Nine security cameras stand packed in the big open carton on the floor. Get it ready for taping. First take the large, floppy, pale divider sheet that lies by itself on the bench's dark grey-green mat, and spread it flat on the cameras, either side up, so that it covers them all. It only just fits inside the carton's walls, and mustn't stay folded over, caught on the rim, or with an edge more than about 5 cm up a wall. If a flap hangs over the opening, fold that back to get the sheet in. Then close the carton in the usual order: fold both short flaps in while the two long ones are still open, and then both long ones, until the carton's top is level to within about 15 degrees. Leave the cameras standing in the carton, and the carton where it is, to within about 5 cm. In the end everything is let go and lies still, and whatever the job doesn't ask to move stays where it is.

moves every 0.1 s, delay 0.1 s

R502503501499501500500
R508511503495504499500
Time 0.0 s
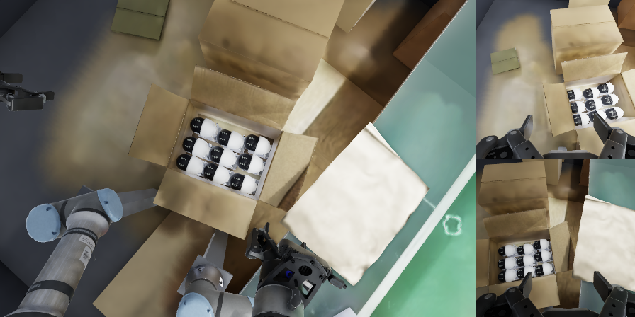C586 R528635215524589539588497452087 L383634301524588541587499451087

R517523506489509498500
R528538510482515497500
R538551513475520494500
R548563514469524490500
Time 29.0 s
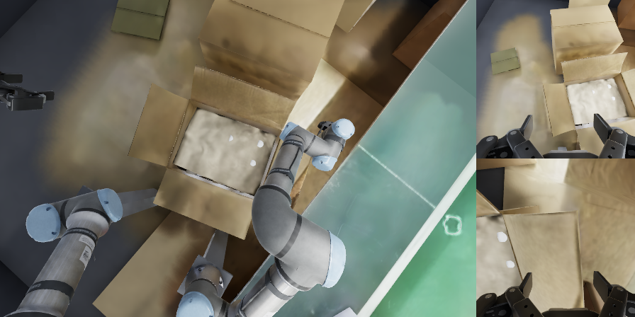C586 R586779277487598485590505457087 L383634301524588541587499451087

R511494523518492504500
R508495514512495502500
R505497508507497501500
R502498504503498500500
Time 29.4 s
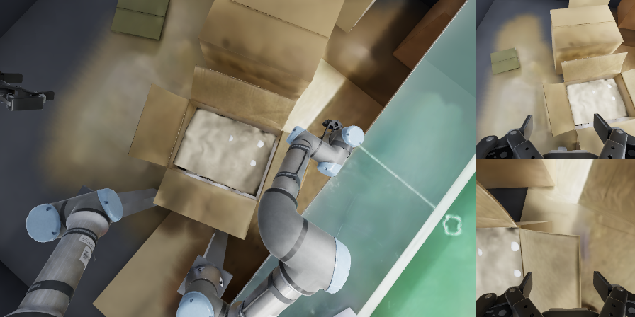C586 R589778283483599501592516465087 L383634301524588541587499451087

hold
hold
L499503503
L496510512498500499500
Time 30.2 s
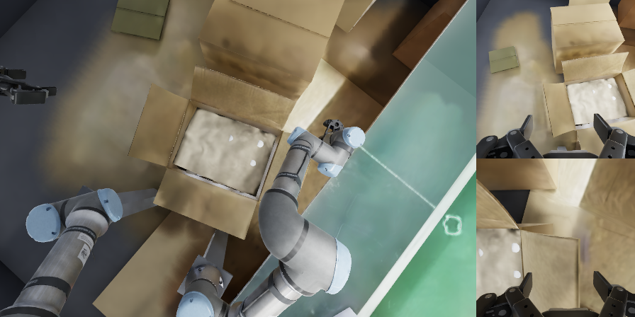C586 R590778284483599502593517467087 L381638307524589538587497451087

L473603575486501494500
L479585559489501495500
L477601558487501494500
L477619554486500494500
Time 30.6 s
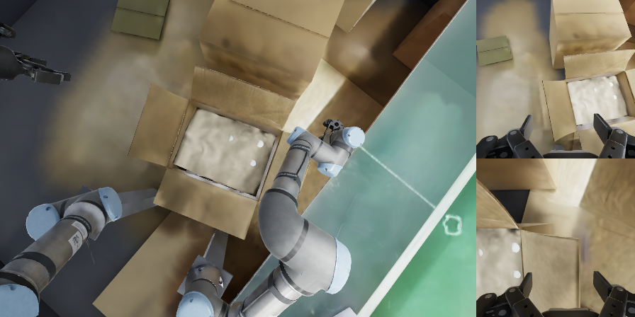C586 R589778284483599502593517467087 L375659323528592529587489451087

L482598541488500495500
L482619538487500494500
L483636530485500493500
L487612521488500494500
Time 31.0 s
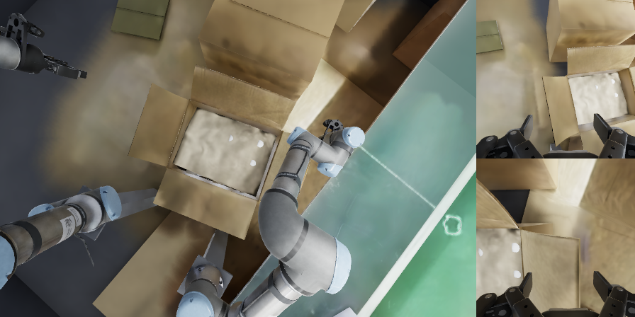C586 R589778284483599502593517466087 L371684335533593519586480453087

L489630513486500493500
L492643501485500492500
L495615497488500493500
L498628486487500492500
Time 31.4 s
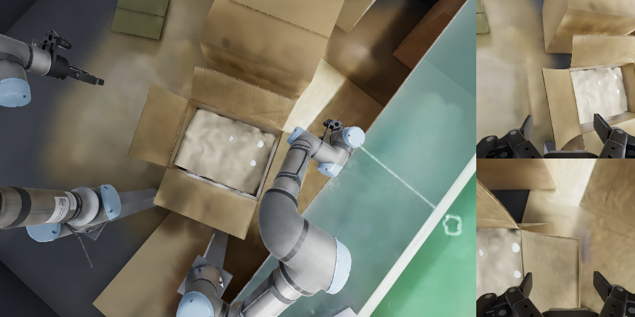C586 R589778284483599502593517466087 L368711339537592510584471455087

L503633474486499492500
L503606476489499493500
L507611466488499493500
L511610457488499492500
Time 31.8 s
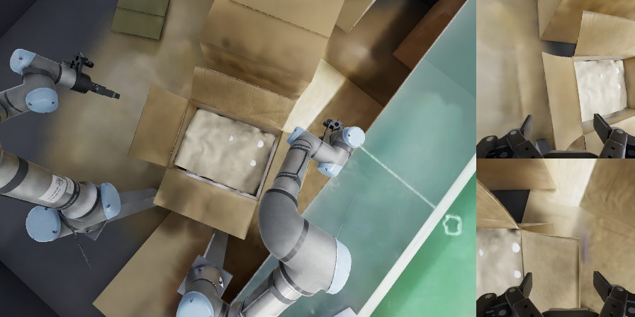C586 R589778284483599502593517466087 L367745335544590499582460460087

L515611449487499492500
L518606444487499492500
L519593445489499493500
L517574451491500494500
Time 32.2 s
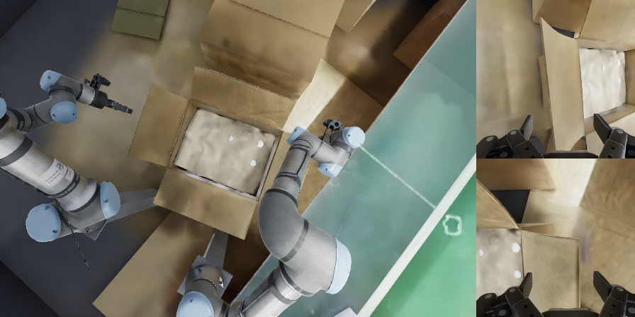C586 R589778284483599502593517467087 L371771324549586490580451465087

L513553462493500495500
L509534474496500497500
L505519485497500498500
L503510492
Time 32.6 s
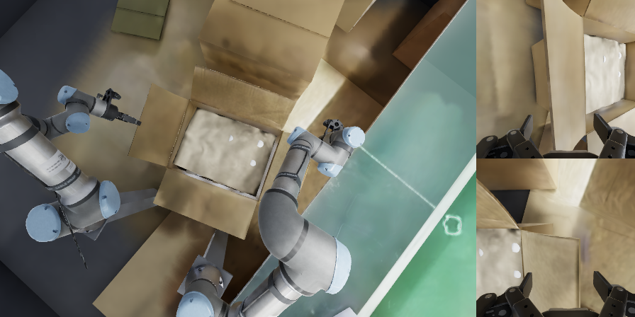C586 R589778284483599502593517467087 L374786315553584485577445468087

L502505496
L501502498
hold
hold
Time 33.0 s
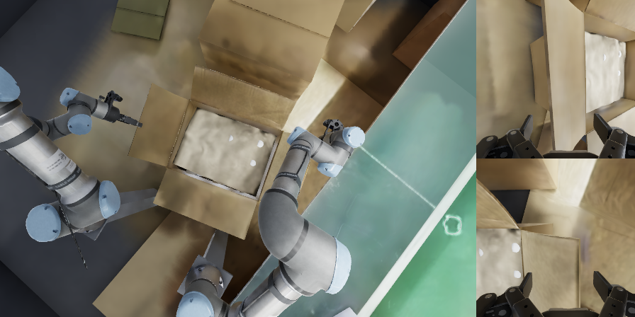C586 R589778284483599502593517467087 L375787313553583484577444469087

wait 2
R499506501 L504504499
R498512501 L508508497
R496518502 L512511496
R495523502 L516514495
R494525502 L518515494
R493526502 L518515494
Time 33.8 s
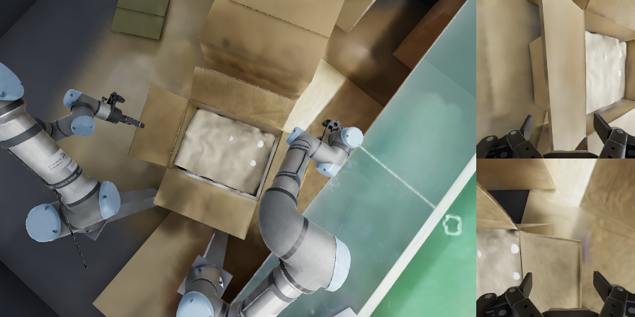C586 R589781285483599502593516467087 L377790313554583484577444469087

R493526502 L519515494
R493526502 L519515493
R494522502 L515513494
R492513503 L514504495
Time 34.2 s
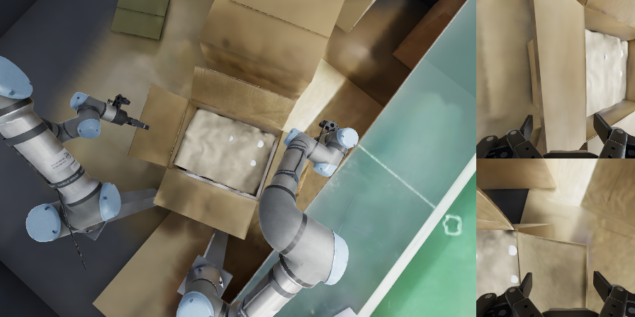C586 R588786285483599502593516467087 L381794311554583484577444469087

R489504503 L512495495
R487497504 L512487496
R488496503 L510487497
R487490504 L509483498
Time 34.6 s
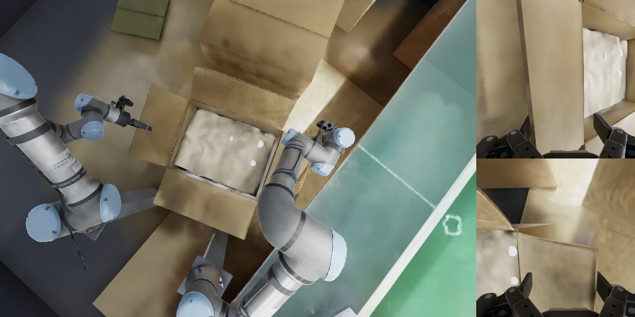C586 R586788286483599502593516467087 L384794310554583483577444469087

R487488504 L510482497
R486486505 L511480497
R485485505 L512479497
R484484505 L512478497
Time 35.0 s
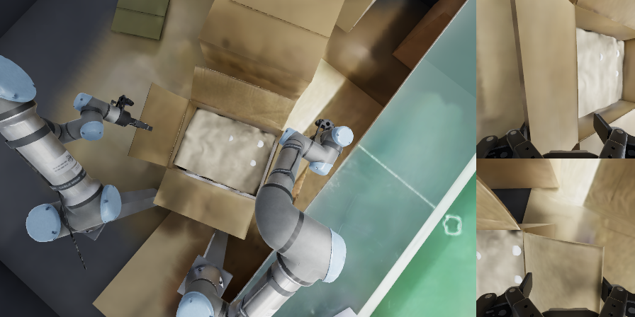C586 R583786287483599502593516467087 L386790309554583484577444469087

R483484505 L512477497
R486487504 L510481497
R485488504 L510482497
R485488504 L511482497
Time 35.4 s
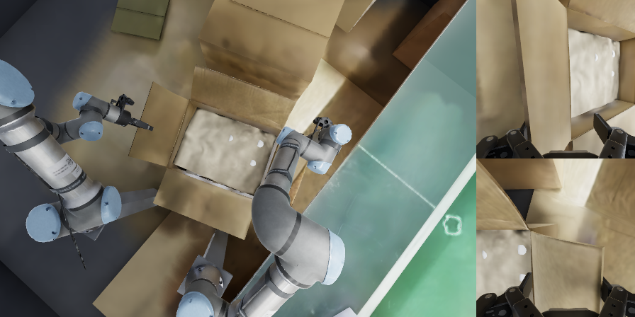C586 R580782288484599502593516467087 L389785308554583484577444469087

R484487505 L513481496
R482486505 L514480496
R482486505 L515480496
R481485506 L515479495
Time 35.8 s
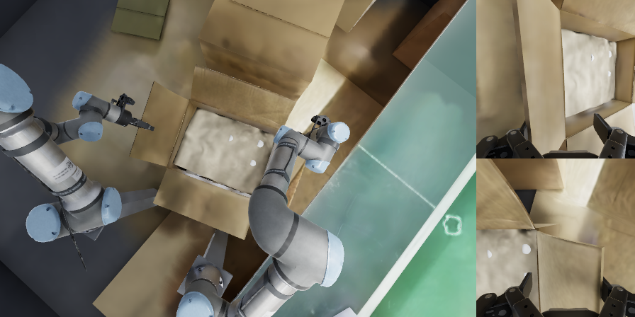C586 R577779289484599502593516467087 L391781307554583484577444469087

R482486505 L514480496
R482487506 L515481495
R481488506 L516483495
R480488506 L518484494
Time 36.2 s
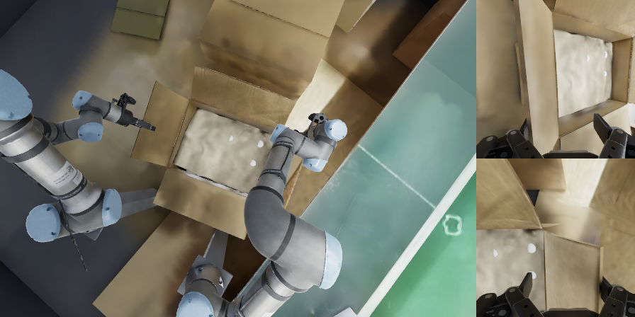C586 R573775290483599502593516467087 L395776306554583484577444469087

R479488506 L519484494501500501500
R479488506 L520484494
R479488506 L520484494
R480489506 L519485495
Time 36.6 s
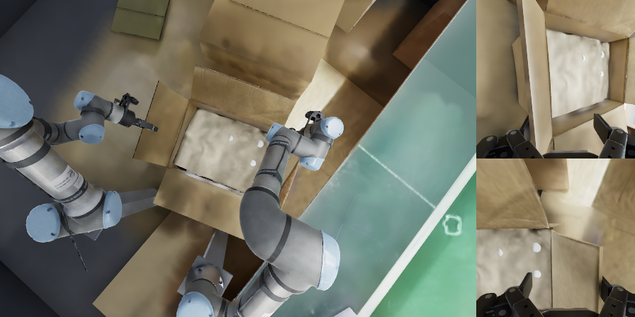C586 R568772292483599502593516467087 L400773305553583484577445469087

R480490507 L519486494501500501500
R480491507 L520488494501500502500
R479492507 L521489493
R478492507500500501500 L522490493
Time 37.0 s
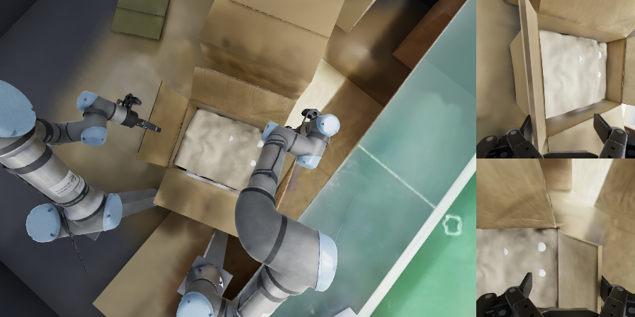C586 R564770294483599502593516467087 L404770303552584484578445469087

R478492507 L522491493501500502500
R478492507 L523491493
R479493507 L522491493501500502500
R479494507501500502500 L522492493501500503500
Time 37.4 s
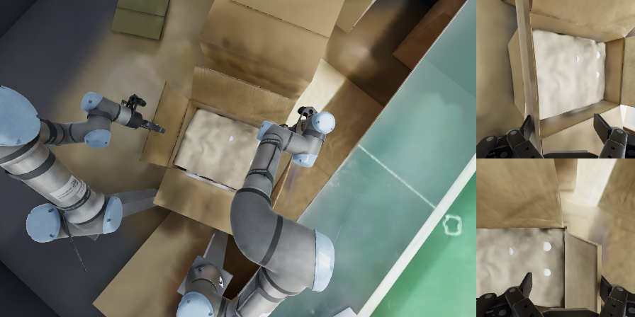C586 R560768295483599502593517467087 L409768302551584485578446469087

R478496508 L522493493
R477497508 L522495493
R477498508501501503500 L523496493501500503500
R476498508 L523496493
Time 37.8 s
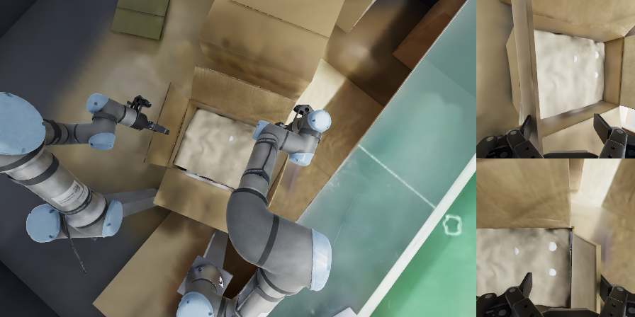C586 R554767297482598503592518467087 L415766300550585485580448469087

R477498508501501503500 L524496493
R478498508 L522496493501500502500
R478500508501500503500 L522498493
R478502508501500503500 L522499493501500502500
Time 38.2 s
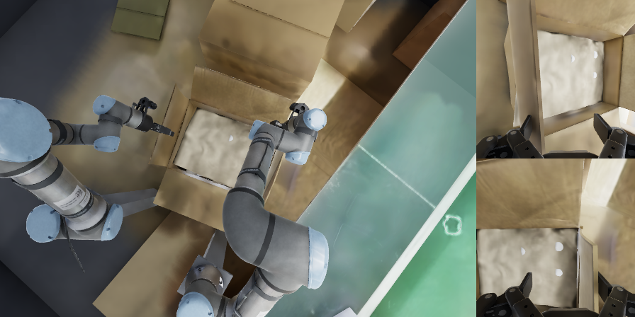C586 R549766299480598504592520466087 L420766298548586485580450468087

R477504508501500503500 L523501493501500503500
R477505508501500503500 L523502493501500503500
R477506507501500503500 L524504493501500503500
R477507507500500503500 L524504493
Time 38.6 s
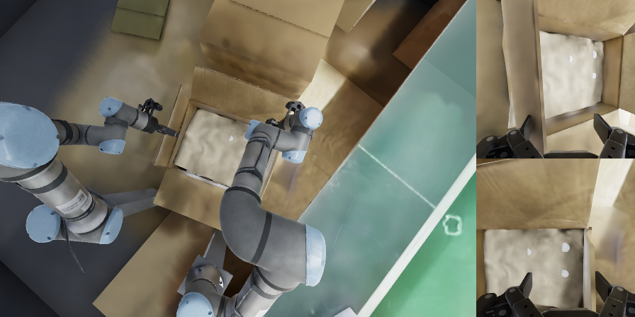C586 R544766301478597505591523466087 L425766296547587486581452468087

R478508506500500503500 L522504493
R478509506500500503500 L522505493501500502500
R478511506500500503500 L521507493
R478512506500500503500 L521508493501500503500
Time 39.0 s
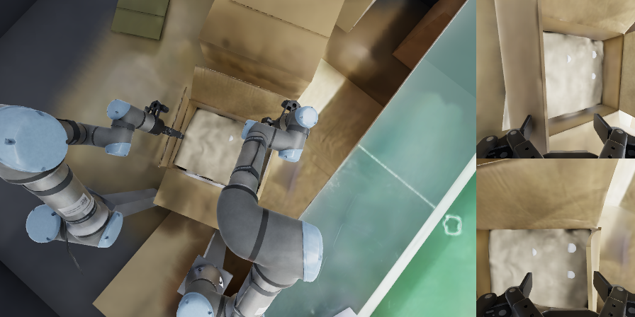C586 R540767303476597506591525467087 L430767295545588486582453468087

R478513506500500503500 L521509493
R478513506500500503500 L522510493
R479513506 L522510493501500502500
R480513506501500503500 L521510493
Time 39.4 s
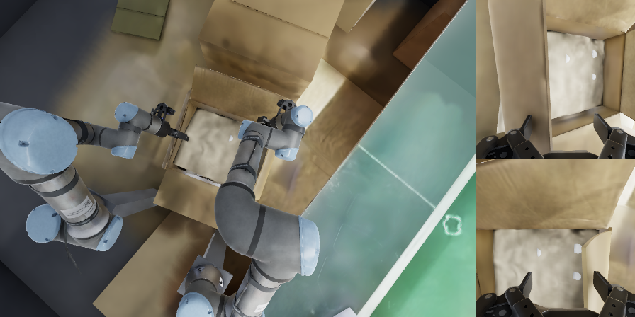C586 R534770305473596506590527467087 L436769293544589487583455468087

R481514505 L520511493501500502500
R481515505 L519512494
R481517505 L519513494
R481517505 L519514494
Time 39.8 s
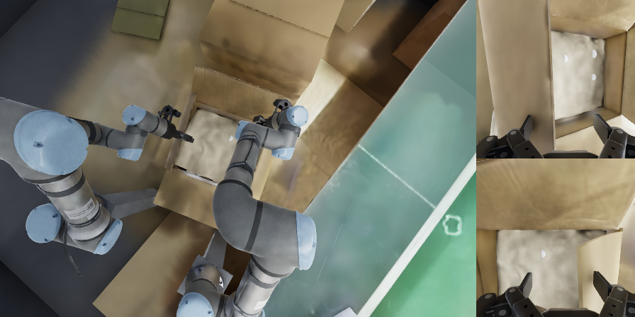C586 R530772307472596507590529467087 L441772291542590488584456467087

R482518505 L519515494501500502500
R482518505 L519515494
R483518504 L518514494
R484518504 L517515494
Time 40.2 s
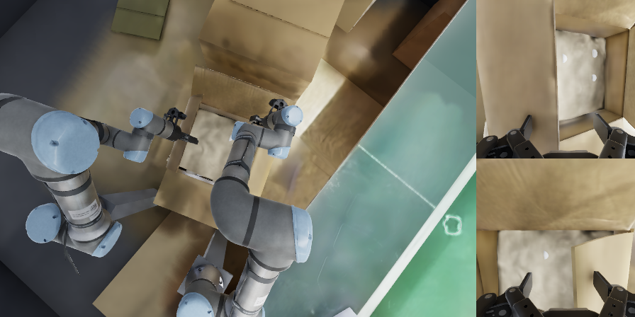C586 R526776308471595508590530467087 L445775290541590488584457467087

R485519504 L516516495
R485520504 L516517495
R486521504 L516518495
R486521504 L516519495
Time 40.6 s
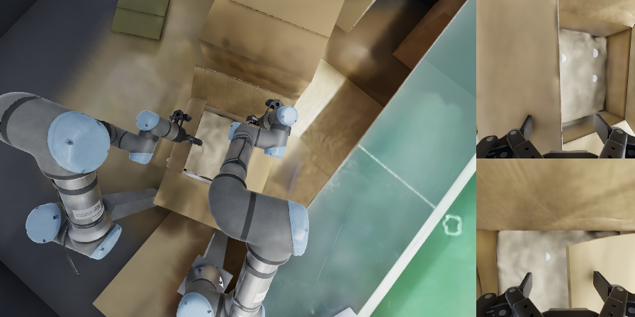C586 R523780309471595507590530467087 L449779289541591488584458467087

R486521504 L515519495
R487520504 L514518495
R488521504 L513519496
R489522503 L512520496
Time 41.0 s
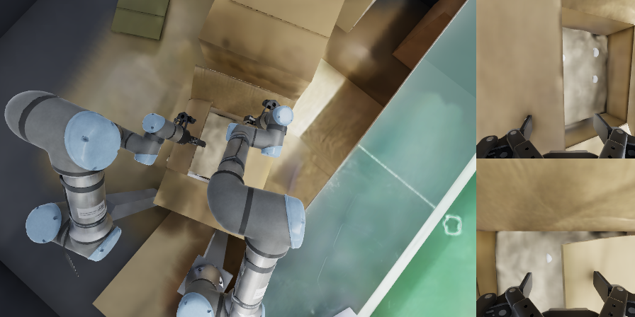C586 R520785310471595507590530467087 L453783288541591488584458467087

R490523503 L511521497
R491523503 L511522497
R491523503 L511522497
R491524502 L510523497
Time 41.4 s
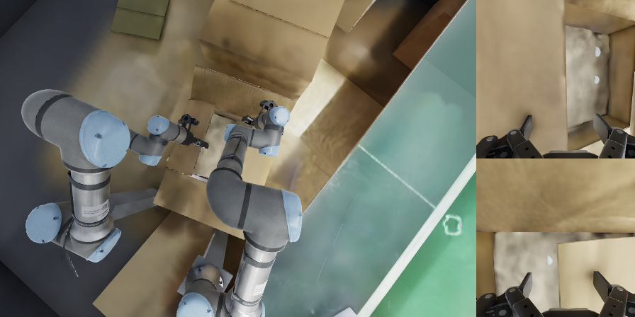C586 R518790311471595507590530467087 L456788287541591488584458467087

R492523502 L510521497
R492523502 L509522497
R493523502 L508522497
R494523502 L507523498
